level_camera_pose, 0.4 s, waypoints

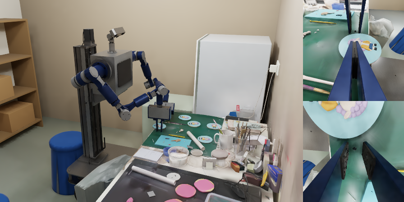R 55 833 1703, 0 100 0, 96 0 -26, 22. L 76 816 1807, -15 43 -89, -99 0 17, 0. Camera 845, 0 34 94, 100 0 0
R514708676500600500596500474022 L519704702485543411401500517000

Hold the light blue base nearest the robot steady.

R514708676500600500596500474001 L519706701485543411401500517000
